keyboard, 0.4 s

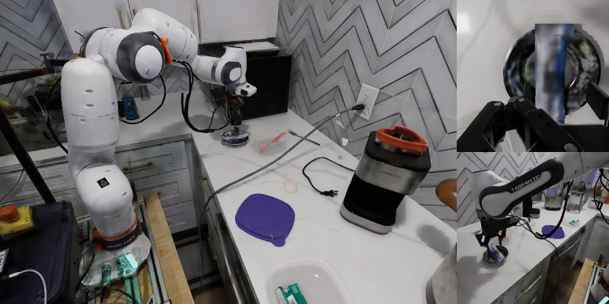R 20 508 932, -2 100 -2, -23 1 97, 62. Camera 592, -1 57 82, 100 2 0

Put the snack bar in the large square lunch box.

> f32 w1 x1
